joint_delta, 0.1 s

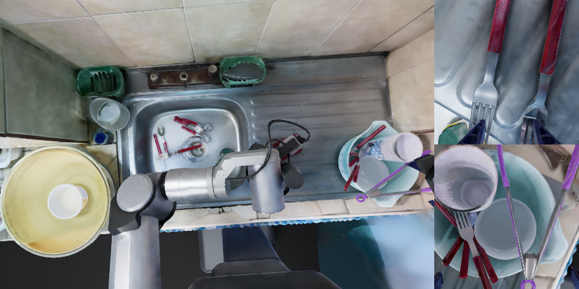R joints -75 -125 56 -136 -102 84 12, 230 -415 353, 14 -31 -94, -91 -42 0, 102. L joints -68 21 -58 -103 55 90 60, 306 -86 161, 12 -26 -96, -85 -53 4, 40. Camera 331 70 871, 5 0 -100, -7 -100 0

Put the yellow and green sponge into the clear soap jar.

R500500500500500500500501 L488533510495547530463507
